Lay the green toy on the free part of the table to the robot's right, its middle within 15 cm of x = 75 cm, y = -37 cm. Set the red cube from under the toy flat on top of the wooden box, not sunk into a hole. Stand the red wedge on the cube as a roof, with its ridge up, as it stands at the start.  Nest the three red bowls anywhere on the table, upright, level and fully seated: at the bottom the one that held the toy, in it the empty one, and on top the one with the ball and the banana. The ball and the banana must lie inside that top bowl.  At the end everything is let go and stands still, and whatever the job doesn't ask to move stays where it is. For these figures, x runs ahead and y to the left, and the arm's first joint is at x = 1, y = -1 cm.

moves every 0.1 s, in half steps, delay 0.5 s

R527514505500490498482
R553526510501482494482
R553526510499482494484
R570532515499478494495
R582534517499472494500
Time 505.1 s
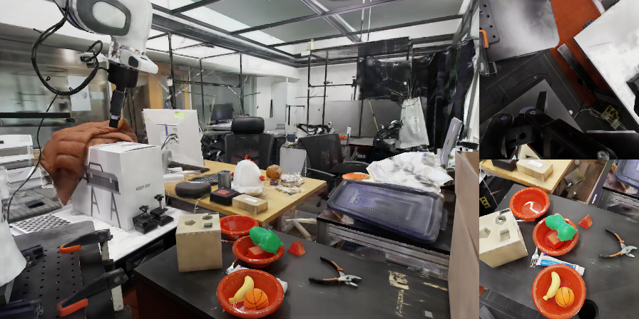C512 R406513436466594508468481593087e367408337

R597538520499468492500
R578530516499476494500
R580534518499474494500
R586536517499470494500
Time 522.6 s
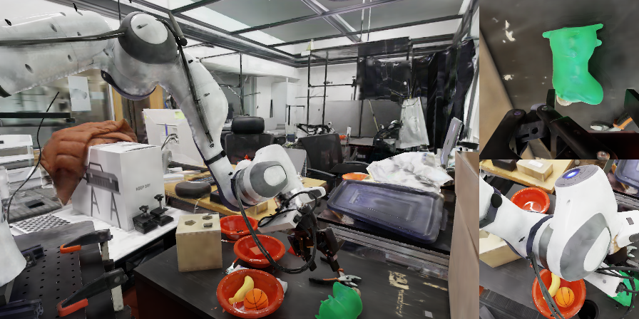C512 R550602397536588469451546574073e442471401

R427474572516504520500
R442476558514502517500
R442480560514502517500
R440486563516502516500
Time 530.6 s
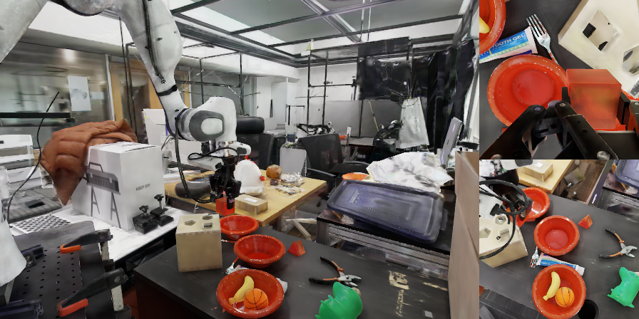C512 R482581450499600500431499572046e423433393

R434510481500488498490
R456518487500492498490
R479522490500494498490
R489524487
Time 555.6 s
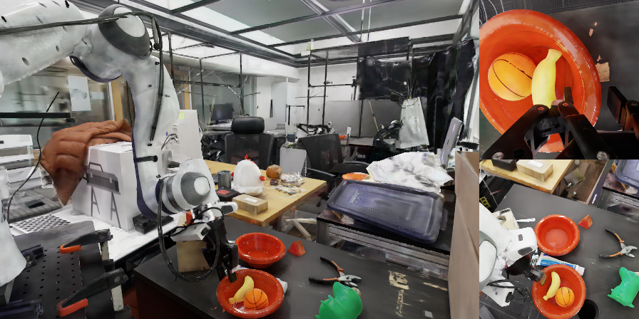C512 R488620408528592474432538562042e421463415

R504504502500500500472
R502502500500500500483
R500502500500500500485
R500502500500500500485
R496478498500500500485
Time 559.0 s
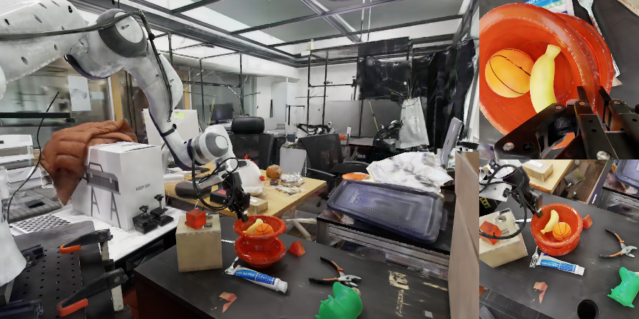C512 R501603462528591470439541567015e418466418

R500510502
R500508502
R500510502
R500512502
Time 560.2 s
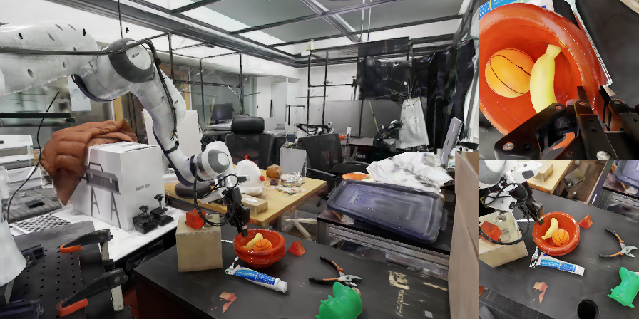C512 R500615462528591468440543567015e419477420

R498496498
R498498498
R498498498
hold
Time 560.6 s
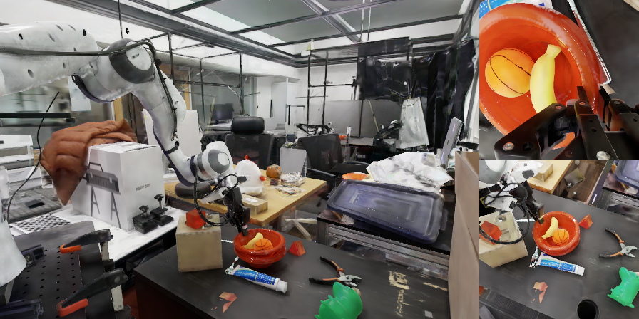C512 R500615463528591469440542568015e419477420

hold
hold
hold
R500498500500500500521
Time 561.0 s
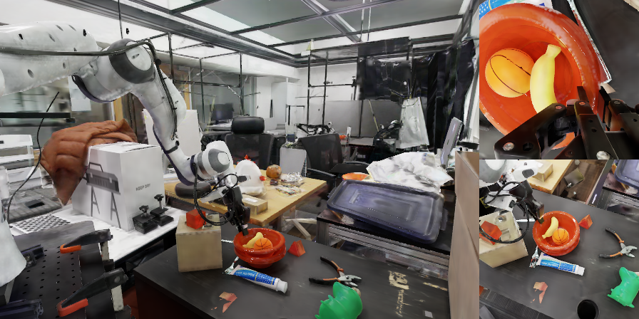C512 R500614463528590468441543568015e419477420

R500498500500500500521
R500498500500500500521
R500498498500500500512
hold
hold
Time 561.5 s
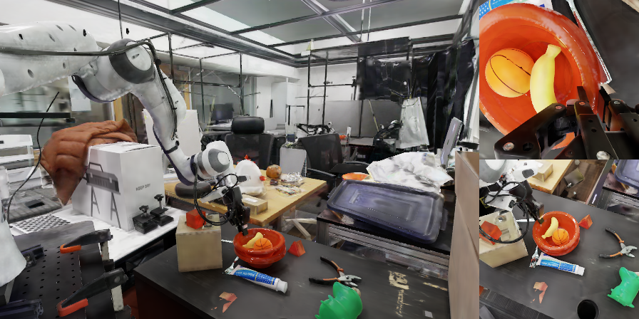C512 R500614462528590468441543568015e419477420

hold
hold
hold
hold
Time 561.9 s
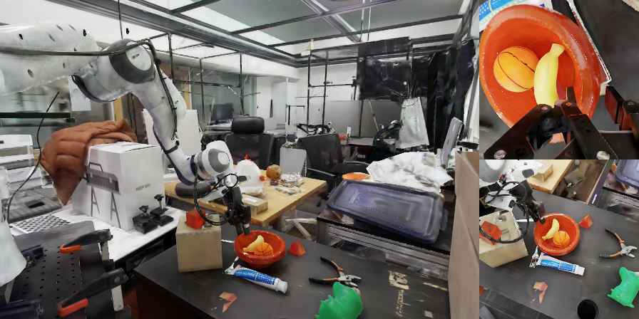C512 R500614463528590468441543568036e419476420

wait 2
R486478499
R474456503
R485434506506500499500
R497420508512500499500
R532428501520502496500
R563446491526502495500
R583464485528500497500
R573482484524500499500
R573492484524498501538
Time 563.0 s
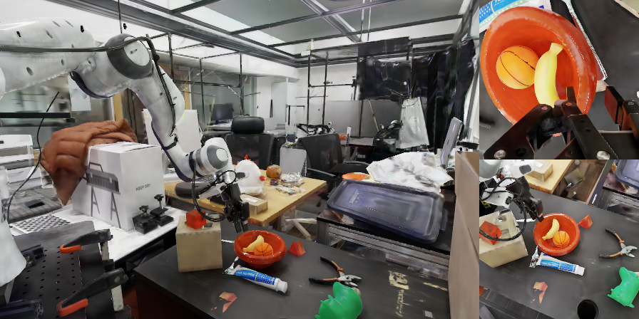C512 R499608465528591469441541569036e419472419

R571498488528496501538
R577500490532496501536
R557500492526496501525
R563504491526496501516
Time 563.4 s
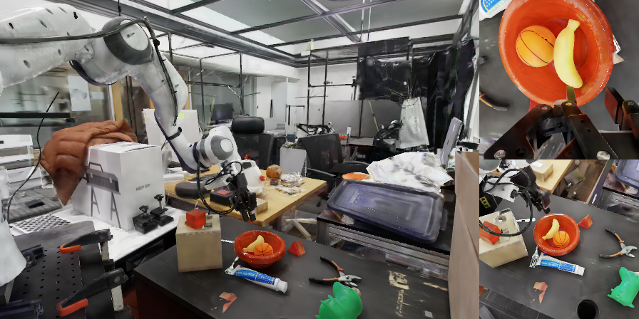C512 R510601463531593479444536575036e422467416

R568508493528496499506
R580514496532496499500
R564514497526496497500
R568526501526496497500
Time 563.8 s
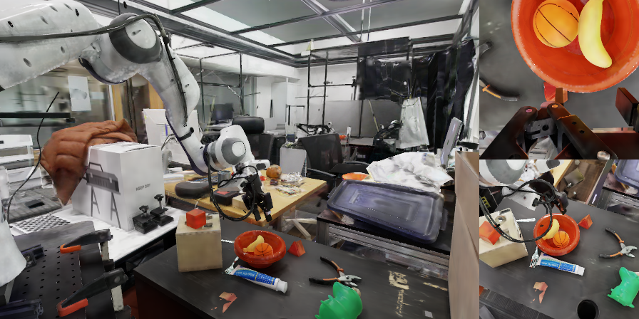C512 R522601460531594490445527579068e430467410

R565534507526496497500
R564538513526496495500
R564538511524496495500
R560536512519496494500
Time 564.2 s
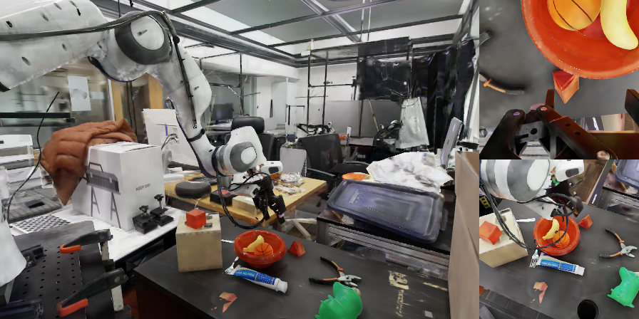C512 R531601457531595501446517583074e437468404

R546534513517496494500
R534532515515496494500
R524532514513496495500
R519530512512496495500
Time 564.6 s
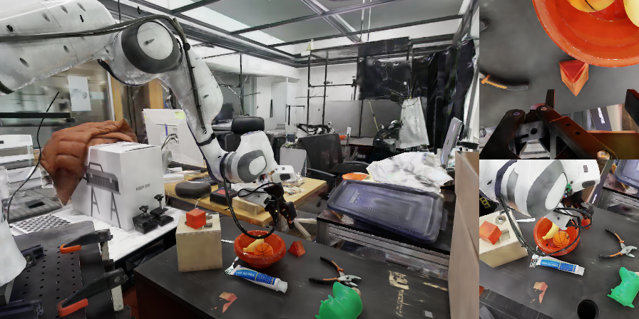C512 R539605455531594511447508584074e445473398

R519528510512496495500
R521526508512496495500
R521524506512496495500
R521518506510496495500
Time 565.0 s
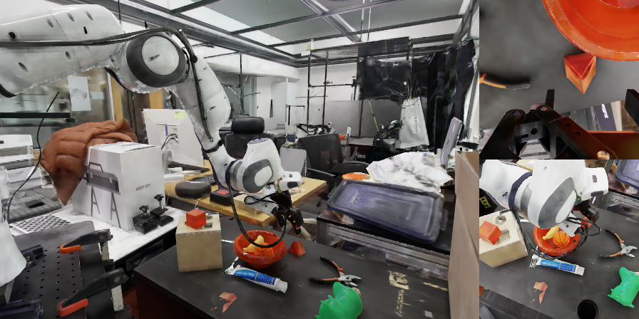C512 R542608456532593516447504585074e448478395

R519512506508496495500
R517508506506496495500
R515506506503496494500
R513506507503496494500
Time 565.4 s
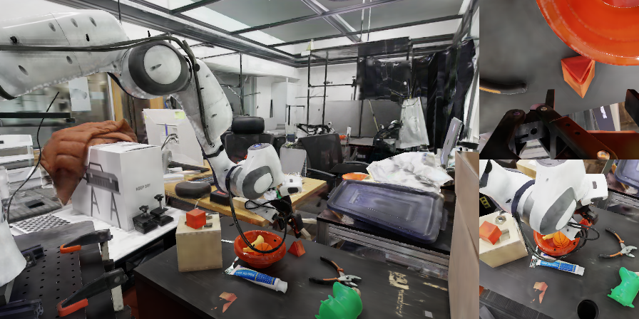C512 R542611456532593519447501585074e449481394

R513508507504496496500
R511508505
R508506503
R506504501
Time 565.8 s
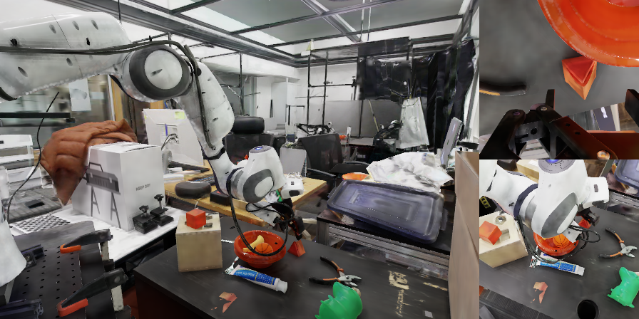C512 R543612456532593520447500585074e450483393

hold
hold
hold
hold
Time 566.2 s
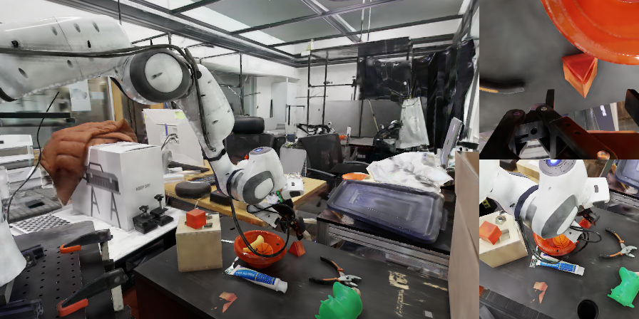C512 R544613457534592522446500584074e450484393

R496498500
R496498498
hold
hold
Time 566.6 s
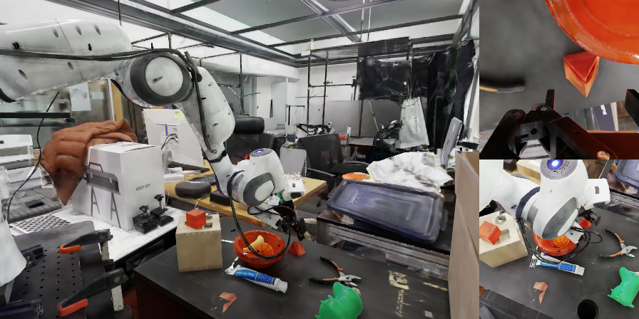C512 R545613457534591522446500584074e450486392

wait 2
R507508505
R515518510
R526540519500498500500
R533560525
R528556521
R526560517
R524556516
R520544514
R520540514
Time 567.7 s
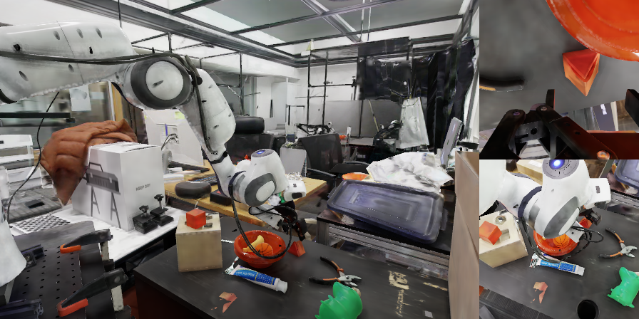C512 R547617459533592522445500584074e450491392

R515536512
R513530511
R511528509
R509526505
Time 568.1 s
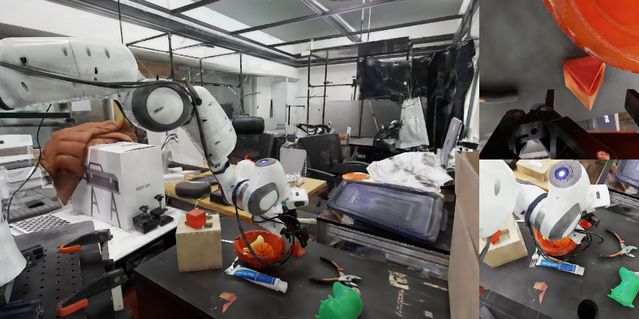C512 R548623460533592522445500583074e450500392

R507520505
R500514502
R496508500
R496506502
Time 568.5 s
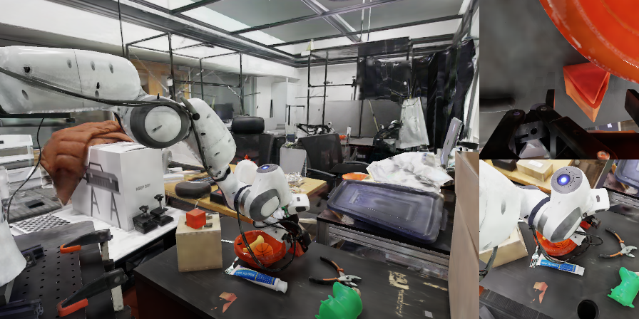C512 R550628460534591523445500584074e448508391

R498504502
R500504504
R500504504
R503504506500498500460
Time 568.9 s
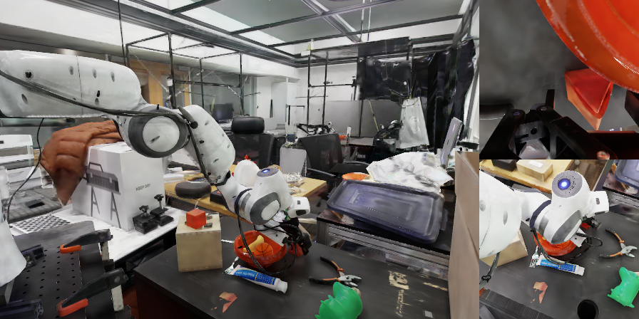C512 R550629460534591523445500584074e448511390

R505504508498498500460
R505504506498498500460
R503506506498498500460
R500506504498498500460
R500506504498498502460
R498506504498500502460
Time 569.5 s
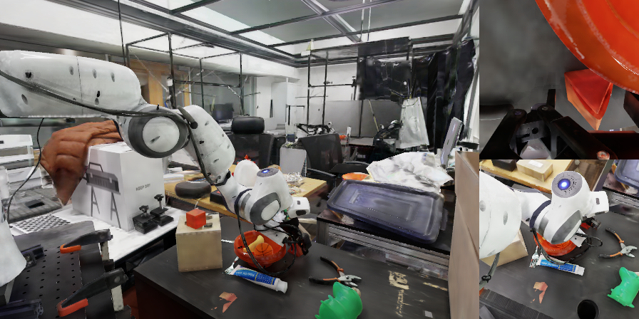C512 R550629461534591523445500583056e448511390

R498506504500500502460
R498506502
R498506500
R496506498
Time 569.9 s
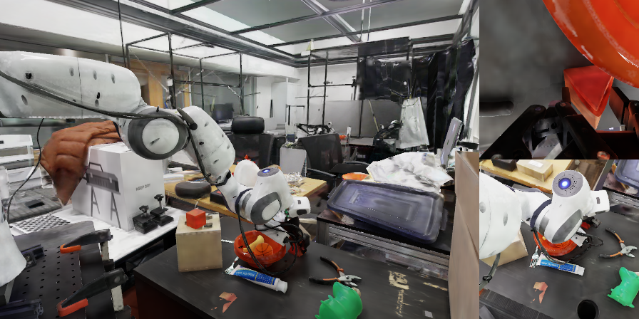C512 R551629461534591523444500583046e447512390

R496506498
R496506498
R496506498
R496506498
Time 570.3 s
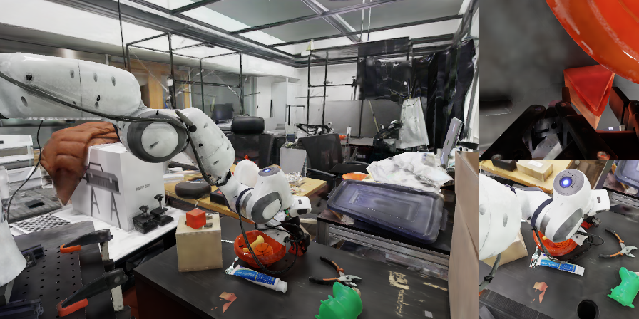C512 R551629461534591523444500583046e447513390

R487480491
R478454486
R476424486
R481394488
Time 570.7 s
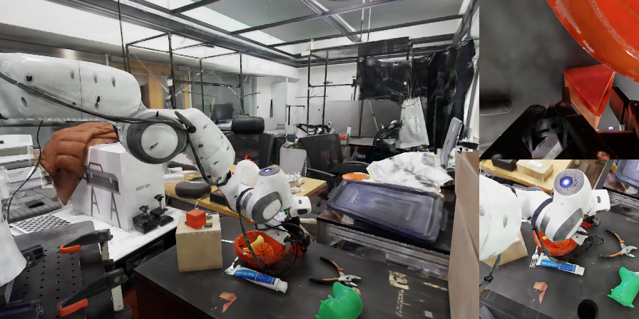C512 R551629461534591523444500583046e447512390

R470356487498498500490
R456332485
R454366481
R427368472
R406370466496498502490
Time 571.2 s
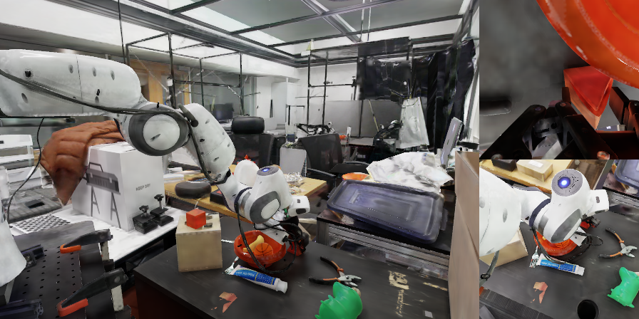C512 R550624461534591524444499583046e449502391

R381368460
R401392460
R393388455498502500490
R382388448
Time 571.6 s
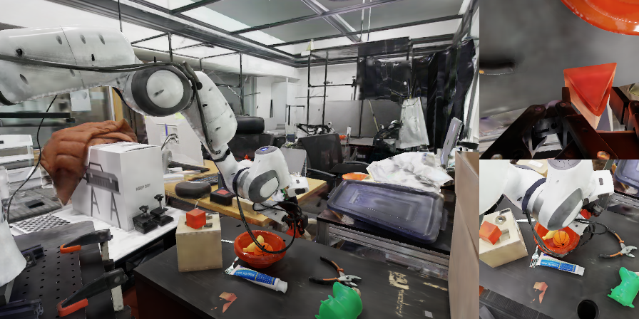C512 R547608463533591524443499582046e450485393

R368384446498504498490
R394404449498506498490
R400410450500506498490
R408416451500508498490
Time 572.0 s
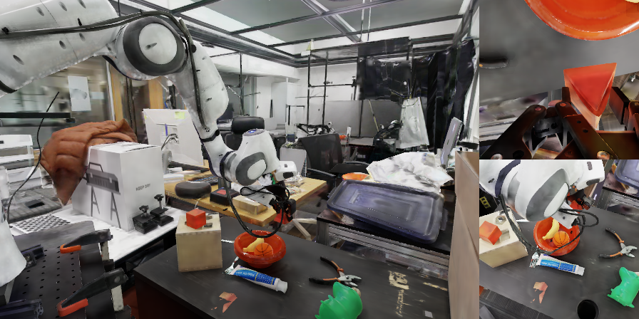C512 R535596463531592525440499580046e446466393

R408420451502508496490
R427432457502508496490
R422432462502508496490
R418432463504506498490
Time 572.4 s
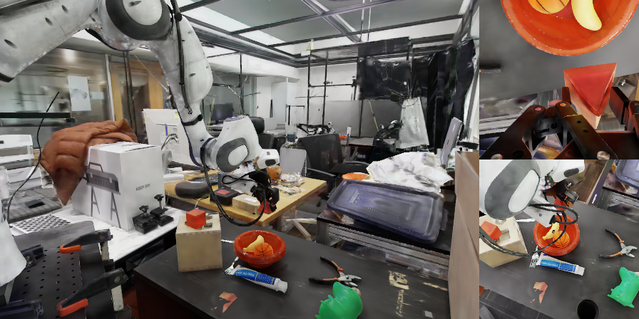C512 R520586461530592525438499578046e439451393

R409428461504506498490
R426436464504508498490
R424436462504508498490
R418438463504508496490
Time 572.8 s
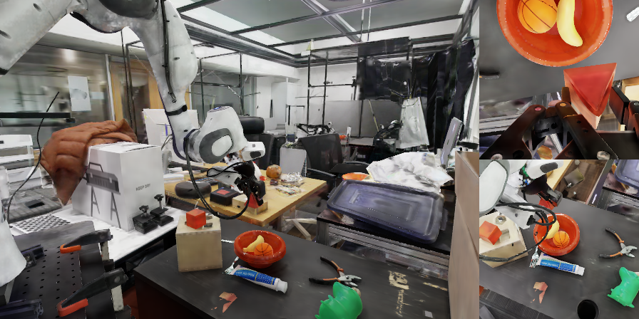C512 R508580458530592524437500578045e431441393

R405438462504508496490
R422444466506508497490
R418446466506508497490
R416448465506508497490
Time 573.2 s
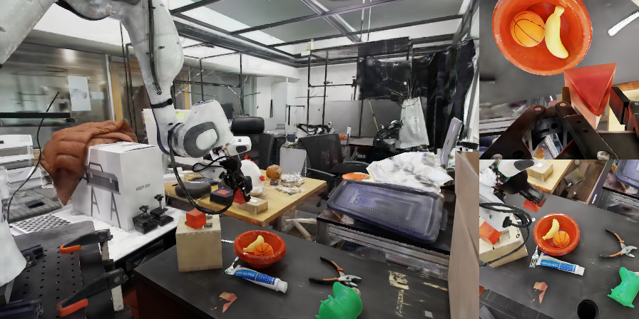C512 R497576456530592524436501577045e424435393

R407450462506508497490
R422454468508508499490
R418468470508508499490
R420478468508508499490
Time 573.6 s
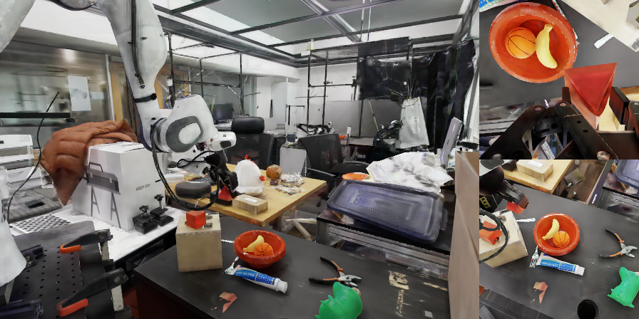C512 R486573455530592524436501577045e417430394

R422486468508508497490
R441500476508508497490
R466510483508508497490
R491514487506508497490
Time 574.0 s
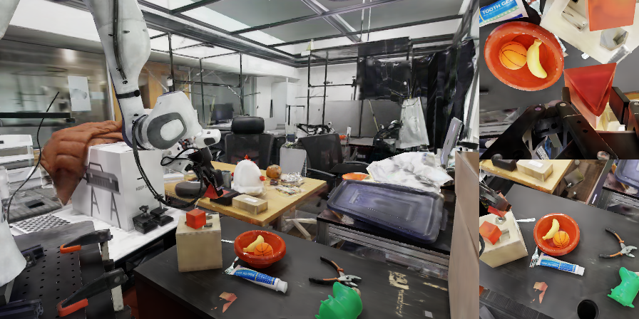C512 R474571453530592524435502576045e409426394

R501516486506508497490
R499512486508508497490
R497508488508508499490
R497504488510508499490
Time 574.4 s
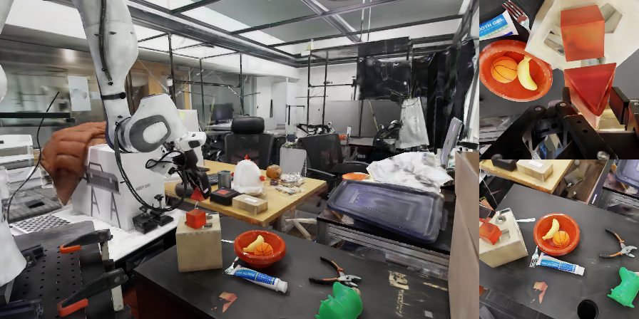C512 R465573452530592524435502576045e406426396

R499500488510508499490
R499498486510508499490
R497498486508508499490
R497494488508508499490
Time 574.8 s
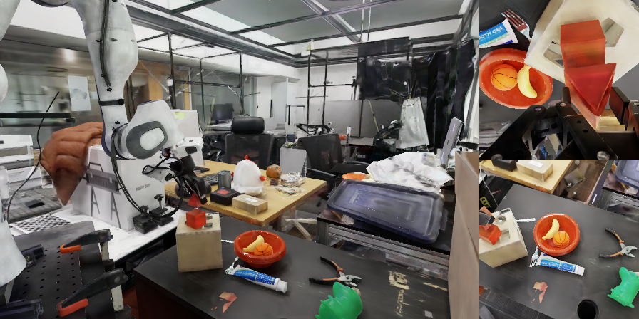C512 R464578450530593523435503576045e406428398

R497488490508506499490
R499484492508506499490
R499482494510506499490
R499480494510508499490
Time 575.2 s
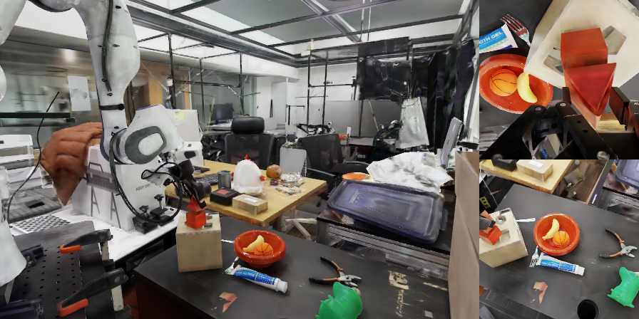C512 R463581449530592523435503576045e408430400

R499482494508508499490
R497484492506506499490
R497486492
R497488494
